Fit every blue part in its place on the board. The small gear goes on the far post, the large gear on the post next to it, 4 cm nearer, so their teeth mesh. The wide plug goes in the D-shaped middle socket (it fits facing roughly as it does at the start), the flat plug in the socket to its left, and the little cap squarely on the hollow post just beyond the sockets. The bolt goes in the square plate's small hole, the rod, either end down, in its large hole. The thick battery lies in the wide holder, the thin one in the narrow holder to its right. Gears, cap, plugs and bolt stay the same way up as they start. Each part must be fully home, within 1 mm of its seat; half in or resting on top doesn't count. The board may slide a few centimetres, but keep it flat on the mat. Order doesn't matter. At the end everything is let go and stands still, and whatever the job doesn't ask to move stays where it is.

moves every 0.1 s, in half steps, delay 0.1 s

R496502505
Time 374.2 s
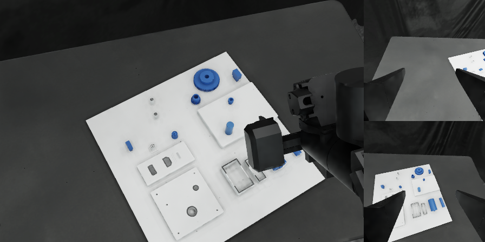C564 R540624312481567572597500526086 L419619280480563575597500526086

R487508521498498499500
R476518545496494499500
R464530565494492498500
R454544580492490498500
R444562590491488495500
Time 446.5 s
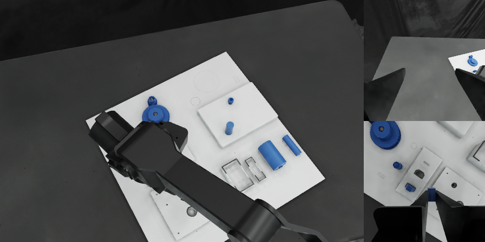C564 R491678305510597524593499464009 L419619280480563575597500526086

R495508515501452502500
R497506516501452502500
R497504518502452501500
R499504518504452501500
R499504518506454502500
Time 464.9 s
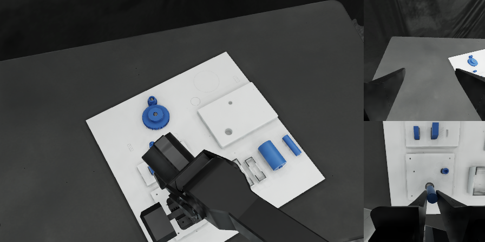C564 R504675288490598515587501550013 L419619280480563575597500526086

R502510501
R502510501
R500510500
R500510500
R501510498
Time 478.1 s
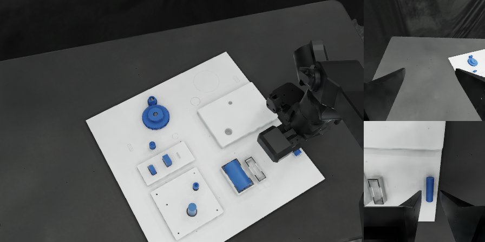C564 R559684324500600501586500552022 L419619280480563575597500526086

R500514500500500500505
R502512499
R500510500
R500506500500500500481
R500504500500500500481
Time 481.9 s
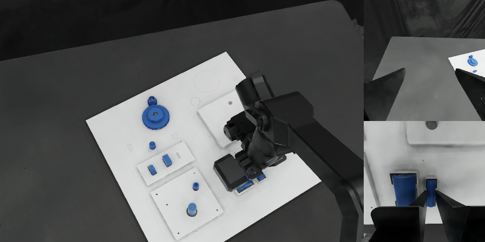C564 R538686310499600501587500550012 L419619280480563575597500526086

R501504498
hold
hold
hold
R500502500498500501507
R501502498498502501507
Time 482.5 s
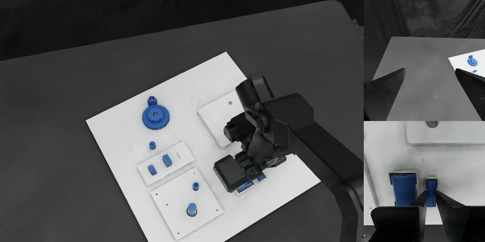C564 R538686310499600501587500550014 L419619280480563575597500526086

R498490499500500500505
R499480498
R503452490500500500521
R506428485500502500521
R505418483500502500510
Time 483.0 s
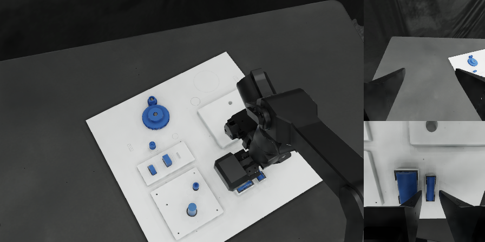C564 R538678309500600501587500550042 L419619280480563575597500526086

R506418481
R503450488
R501482496
hold
hold
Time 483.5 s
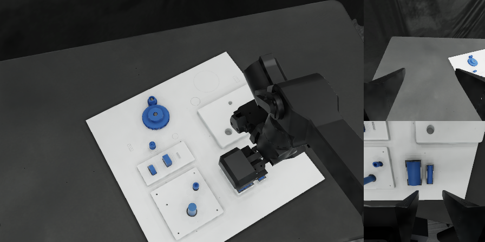C564 R539668306500600500587500550040 L419619280480563575597500526086

hold
hold
hold
hold
hold
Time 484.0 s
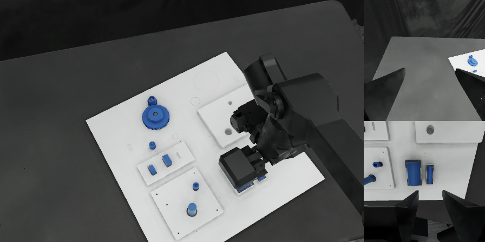C564 R539667306500600500587500549040 L419619280480563575597500526086

hold
hold
hold
hold
hold
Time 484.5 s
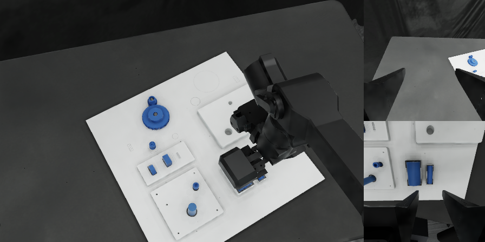C564 R539667306500600500587500549040 L419619280480563575597500526086

done
